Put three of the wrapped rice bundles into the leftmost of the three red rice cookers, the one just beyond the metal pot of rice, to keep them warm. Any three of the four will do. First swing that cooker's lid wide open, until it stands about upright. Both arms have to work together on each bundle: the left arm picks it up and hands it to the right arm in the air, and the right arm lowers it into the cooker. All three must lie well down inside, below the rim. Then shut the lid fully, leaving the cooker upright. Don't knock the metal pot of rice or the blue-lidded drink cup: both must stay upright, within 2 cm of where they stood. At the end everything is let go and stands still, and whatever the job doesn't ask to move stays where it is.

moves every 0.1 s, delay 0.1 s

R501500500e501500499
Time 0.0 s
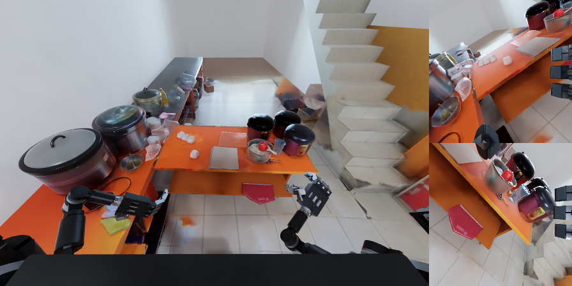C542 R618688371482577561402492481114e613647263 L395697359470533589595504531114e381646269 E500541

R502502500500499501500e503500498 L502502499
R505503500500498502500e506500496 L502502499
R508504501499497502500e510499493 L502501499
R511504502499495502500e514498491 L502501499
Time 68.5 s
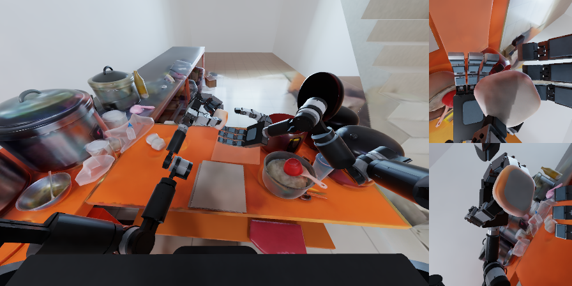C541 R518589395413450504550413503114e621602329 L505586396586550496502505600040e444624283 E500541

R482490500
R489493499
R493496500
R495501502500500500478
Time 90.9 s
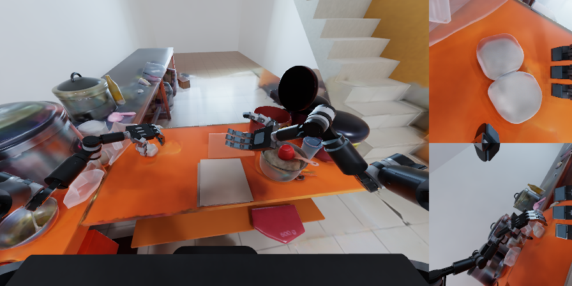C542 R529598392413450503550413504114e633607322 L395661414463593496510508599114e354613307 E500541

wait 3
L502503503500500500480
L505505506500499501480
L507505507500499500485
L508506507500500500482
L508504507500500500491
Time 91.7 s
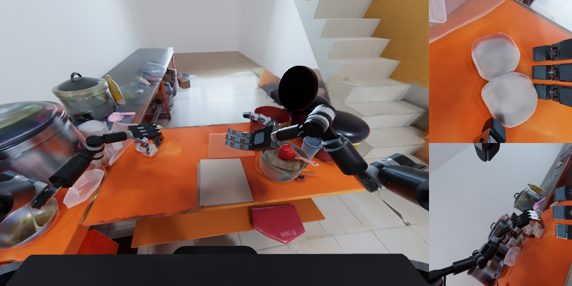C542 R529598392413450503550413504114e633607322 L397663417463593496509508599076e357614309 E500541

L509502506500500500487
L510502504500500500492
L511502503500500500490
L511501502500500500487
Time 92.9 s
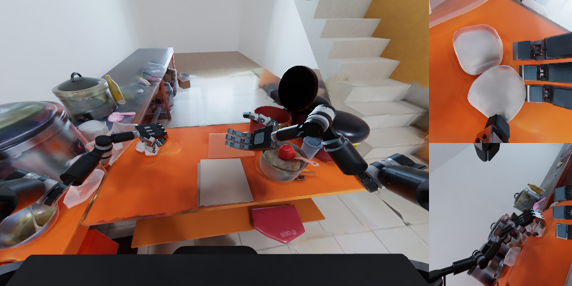C542 R529598392413450503550413504114e633607322 L404664419463593496509508599030e363614312 E500541

hold
hold
hold
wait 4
L500499500500500500540
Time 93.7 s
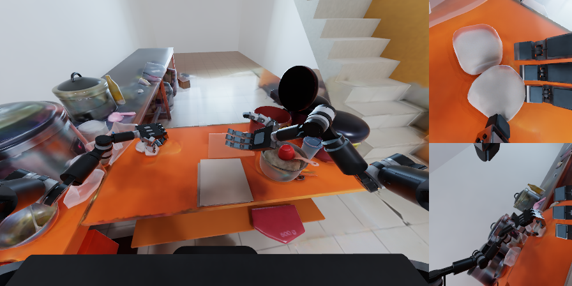C542 R529598392413450503550413504114e633607322 L404664419463593496509508599030e363614312 E500541

L499499500500500500540
L499498500501500500540
L500496500500500500530
L494497498500500500509
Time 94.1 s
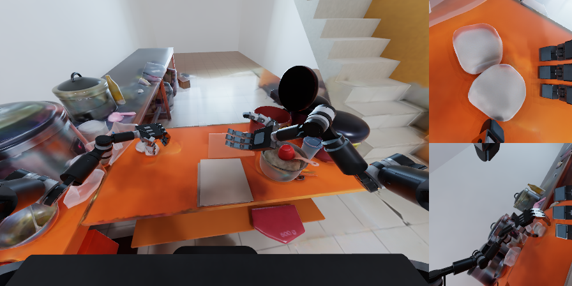C542 R529598392413450503550413504114e633607322 L405664419463593496509508599094e362614311 E500541

L488497498500499499500
L486498497
L485498497500499499500
L485499497
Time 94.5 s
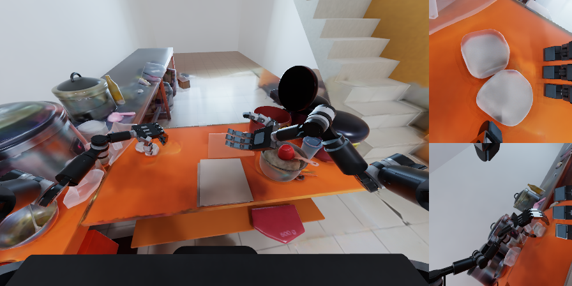C542 R529598392413450503550413504114e633607322 L400663418464593495508508599099e360614310 E500541

L486499497500498499500
L493499498
L497500499
hold
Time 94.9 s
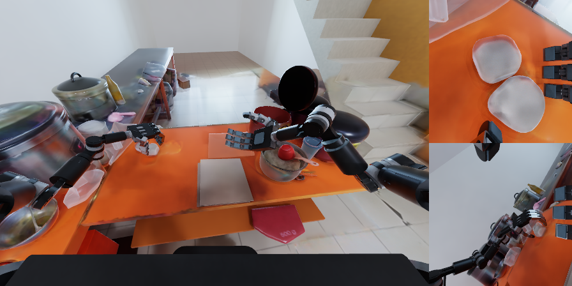C542 R529598392413450503550413504114e633607322 L396663417464593495506508599099e357614309 E500541

hold
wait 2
L501503501500500500491
L501506502500500500491
L502507502500500500487
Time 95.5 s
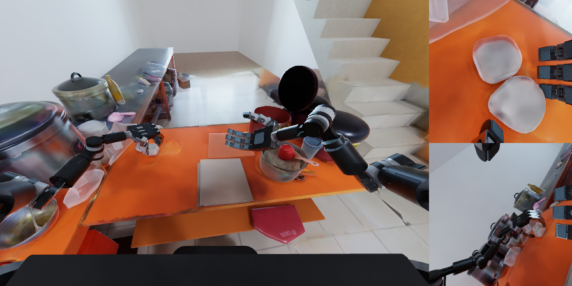C542 R529598392413450503550413504114e633607322 L395663417464593495506508600089e357614309 E500541

L504506501500500500485
L503504501500500500490
L503502502500500500487
L505501503500500500492
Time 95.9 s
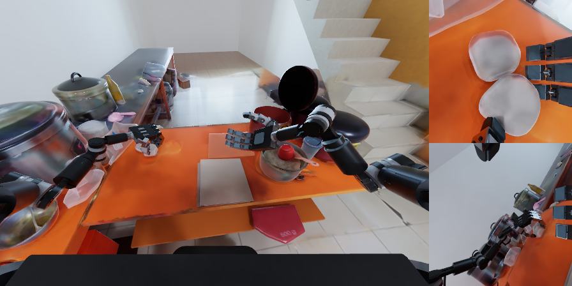C542 R529598392413450503550413504114e633607322 L397665418465593495506508600062e359615309 E500541

L508500503500500500490
L510499504500500500490
L512499504500500500488
L508499502
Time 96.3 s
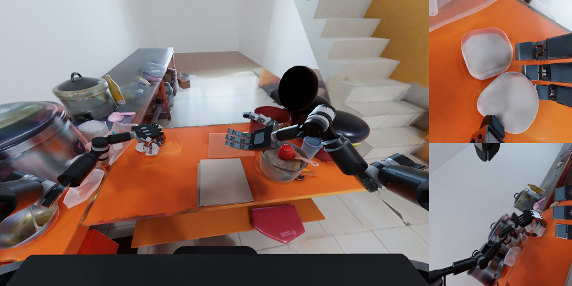C542 R529598392413450503550413504114e633607322 L400665420464593495506507600040e362615311 E500541

L502500500
hold
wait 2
L500492500
L500484500
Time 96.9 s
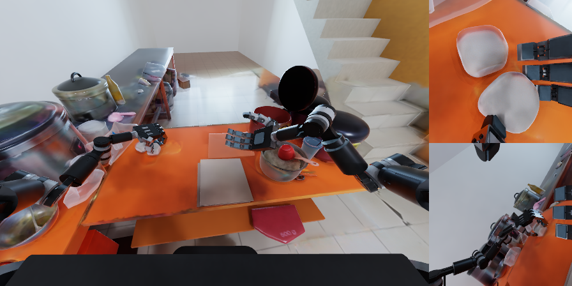C542 R529598392413450503550413504114e633607322 L402665420465593495506508599039e362614311 E500541

L501472500
L501461501
L511453498501500496500
L522449495500500492500
